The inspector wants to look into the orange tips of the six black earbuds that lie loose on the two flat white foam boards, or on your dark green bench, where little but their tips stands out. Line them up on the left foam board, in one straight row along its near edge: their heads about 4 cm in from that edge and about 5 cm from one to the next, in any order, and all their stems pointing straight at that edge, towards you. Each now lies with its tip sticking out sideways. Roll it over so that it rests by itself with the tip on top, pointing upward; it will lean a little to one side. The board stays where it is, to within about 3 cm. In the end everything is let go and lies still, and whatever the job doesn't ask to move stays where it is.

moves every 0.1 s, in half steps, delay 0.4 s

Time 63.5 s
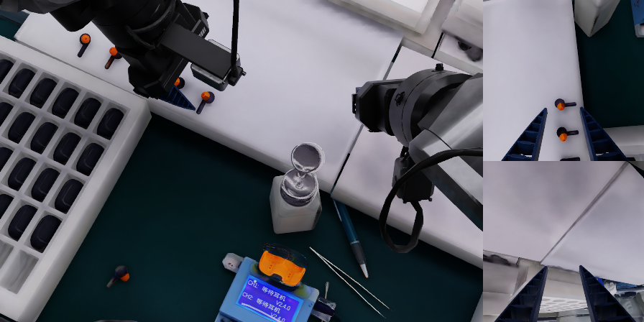C571 R546690340492585552401497490044e575603247 L487697342539591486449509414044e418611308

L502510499500506500500
L501524497500510500500
L506534495500508500500
L505538493498506501500
L504530494
L502520495
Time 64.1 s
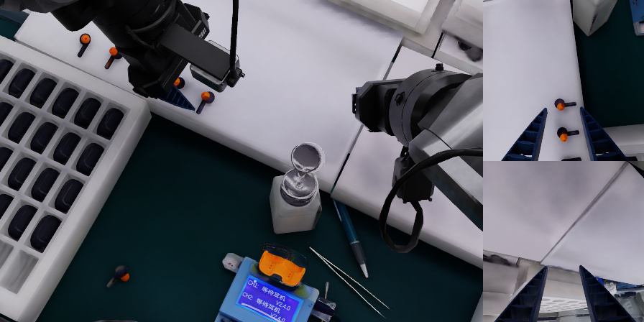C571 R546690340492585552401497490044e575603247 L488699342539591485446510417044e420612308

L500510496500500500476
L500506496500500500476
L499506498500500500486
L497506499500498500493
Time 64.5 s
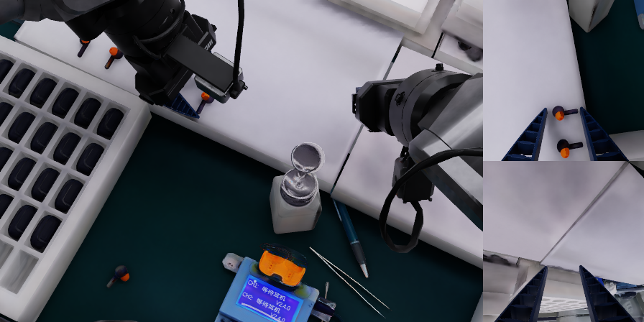C571 R546690340492585552401497490044e575603247 L489704342538591484443509418045e423615307

L497500499500498500493
L496496497499500503493
L497496499
hold
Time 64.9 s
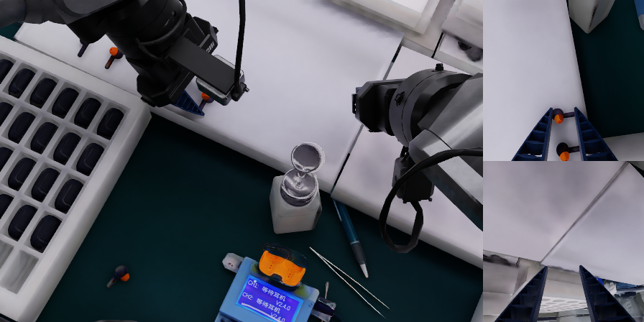C571 R546690340492585552401497490044e575603247 L489704341539591484444509418029e423615307

hold
hold
hold
L498490501
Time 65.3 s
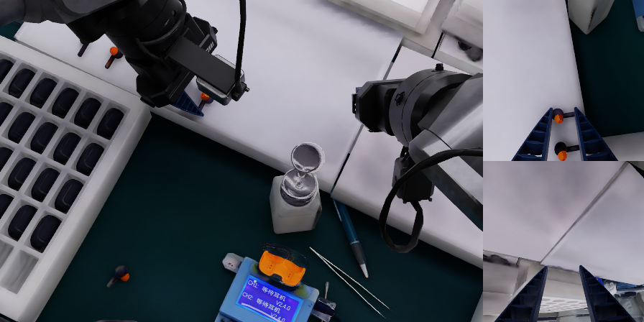C571 R546690340492585552401497490044e575603247 L489704341538591483444508418029e423614307

L498478501
L504468503498500496490
L509466500496498495490
L511490499494496496490
L511514499494496496490
L507526497
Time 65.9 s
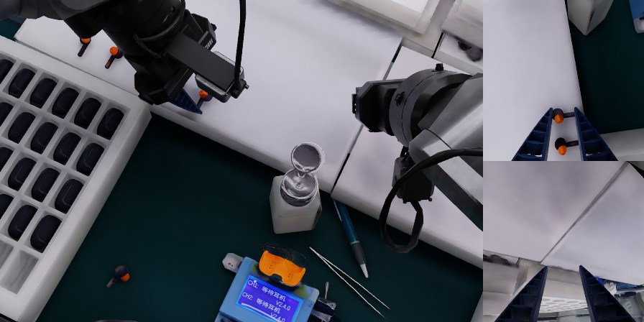C571 R546690340492585552401497490044e575603247 L488700341538591483444508418029e423613308

L503524496
L503518496
L504512498
L504506498500500500517
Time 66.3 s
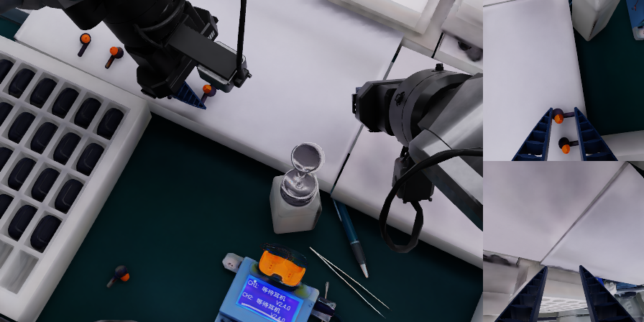C571 R546690340492585552401497490044e575603247 L490701341540590481446506416029e424614308

L503502496500500500517
L503502496499500498512
hold
hold
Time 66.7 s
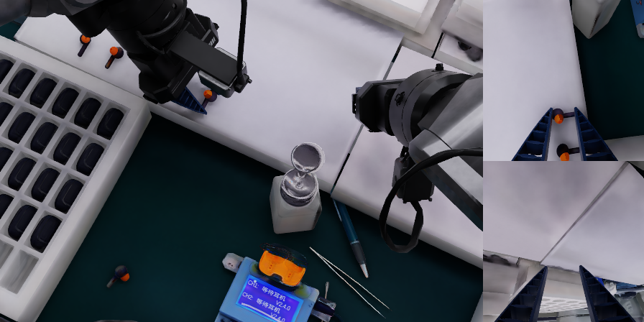C571 R546690340492585552401497490044e575603247 L490703341540590481446506416033e426615307

hold
hold
hold
hold
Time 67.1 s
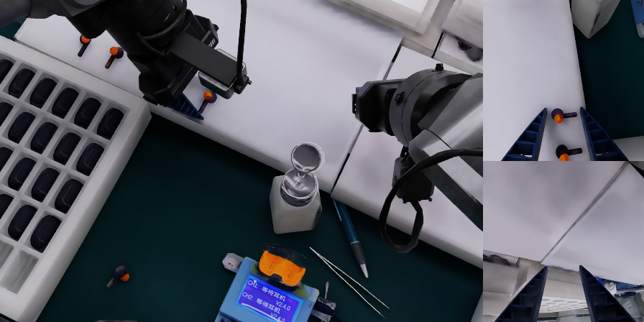C571 R546690340492585552401497490044e575603247 L490704341540590481446506416045e425615307

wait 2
L500488500
L500476500
L489462487507512501500
L480456472514524502500
L462478445527542505500
L448500425534554506500
L437516402535568508500
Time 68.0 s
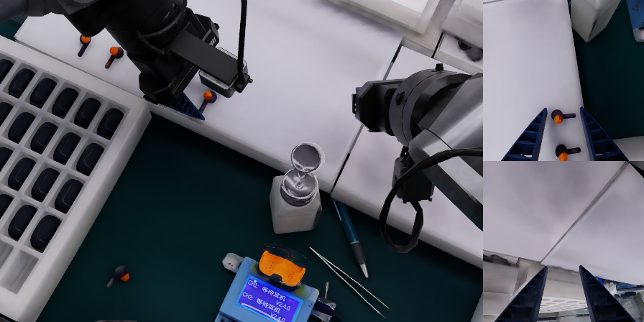C571 R546690340492585552401497490044e575603247 L490699339540589480444507418045e421613307

L434520394538576510500
L434524385535580512495e443494474
L435526387533582513495e455506475
L434530390530580517495
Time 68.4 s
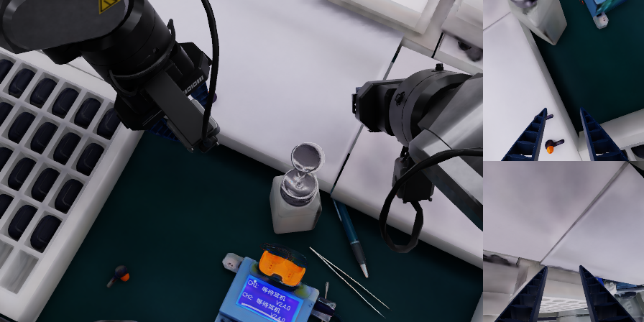C571 R546690340492585552401497490044e575603247 L482697325531594488417521448045e407607305

L433532388527580520500
L442530402520572519500
L452530410515562517500
L466526439511544513500
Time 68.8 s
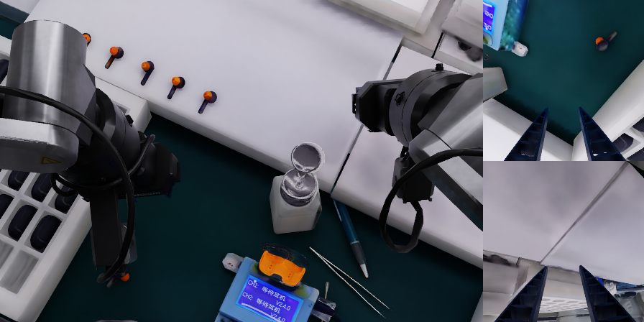C571 R546690340492585552401497490044e575603247 L469703303518598499402518510040e398606302

L476522454504530509500
L487512482504516505500
L495504494
hold
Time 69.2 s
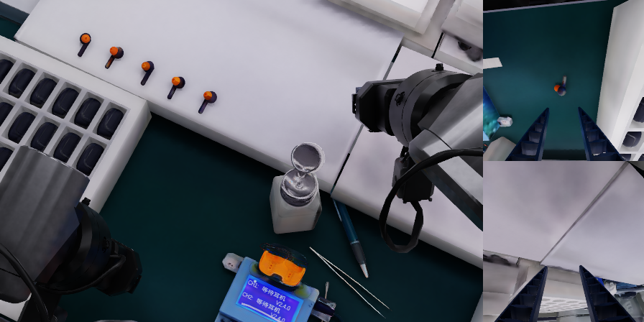C571 R546690340492585552401497490044e575603247 L459709285507600506416503553039e398611300

hold
hold
L499508503500500500487
L500518504500500500487
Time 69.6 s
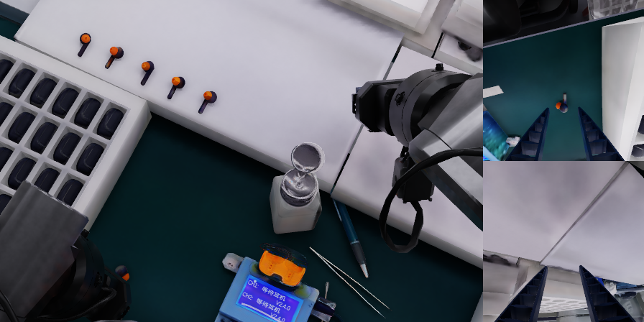C571 R546690340492585552401497490044e575603247 L457710283505600507419500559039e399613299

L501526506500500500483
L503528505500502500489
L502526504500502500494
L500524500
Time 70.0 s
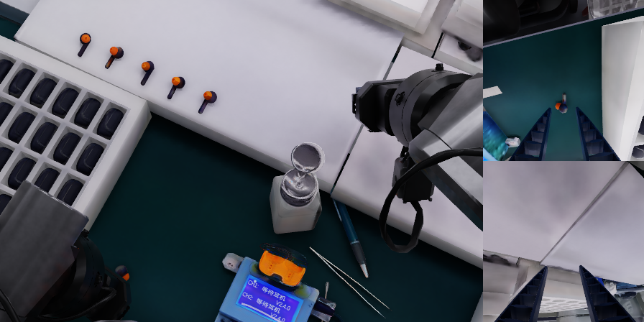C571 R546690340492585552401497490044e575603247 L457712283505600507419500559027e399614299

L498518501
L500514500
L501512502
L500510500
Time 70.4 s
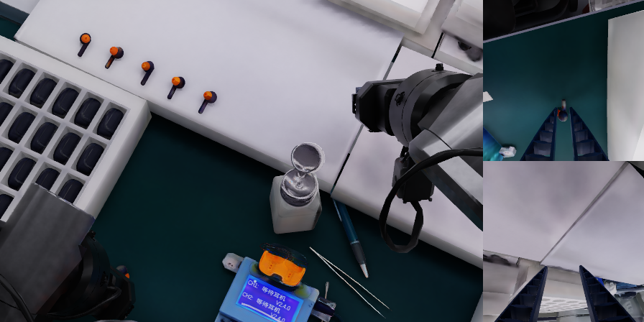C571 R546690340492585552401497490044e575603247 L458717284505600507420500560016e400616299

L500504500500500500484
L500502500500500500484
L501502502500500500495
L501500502
